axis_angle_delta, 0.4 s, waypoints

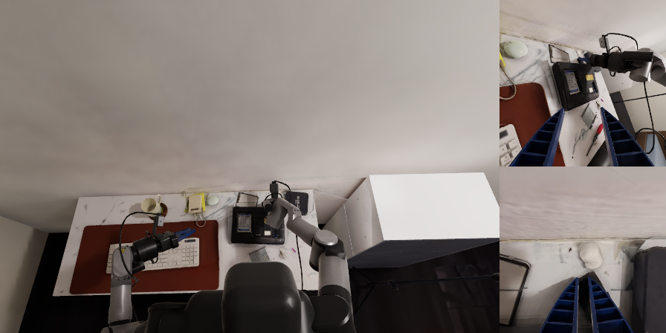R 535 -130 15, 52 0 -86, 1 -100 0, 12. L 342 245 214, 44 -81 -38, -31 -53 79, 46. Camera 53 -17 1366, 46 0 -89, -3 -100 -2

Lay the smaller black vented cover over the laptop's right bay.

right position: -0.1 0.7 -0.2; rotation: 0.24 0.21 -0.95 1.0; gripper: 1.1
left position: 0.0 0.0 0.0; rotation: -0.14 -0.73 0.67 0.1; gripper: 4.5
